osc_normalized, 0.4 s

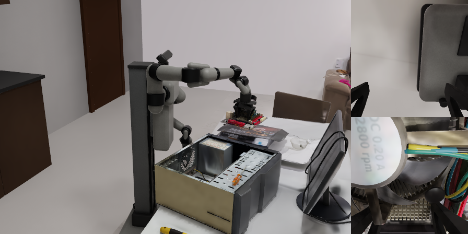R 481 -103 223, -3 -2 -100, 92 -39 -2, 53. L 119 298 -279, 1 0 -100, 0 -100 0, 89. Base. Camera 472 -1926 879, -18 92 -34, 98 19 0

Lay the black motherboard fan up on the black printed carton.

[0.130, 0.263, -0.158, -0.059, 0.002, 0.064, 0.73, 0.000, 0.000, 0.000, 0.000, 0.000, 0.000, -0.98, 0.000, 0.000, 0.000]
